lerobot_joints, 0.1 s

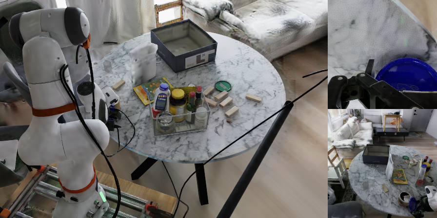R joints 36 25 -17 -164 -6 212 14, 393 128 6, 37 8 -93, -22 97 0, 85. Camera -408 -471 1058, 65 25 -71, 36 -93 -1
{"j1.pos": 36.1, "j2.pos": 24.8, "j3.pos": -17.2, "j4.pos": -163.9, "j5.pos": -6.3, "j6.pos": 212.1, "j7.pos": 14.4, "grip.pos": 100}

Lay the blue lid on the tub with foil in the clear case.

{"j1.pos": 35.5, "j2.pos": 22.4, "j3.pos": -17.2, "j4.pos": -163.9, "j5.pos": -7.3, "j6.pos": 208.8, "j7.pos": 14.6, "grip.pos": 100}
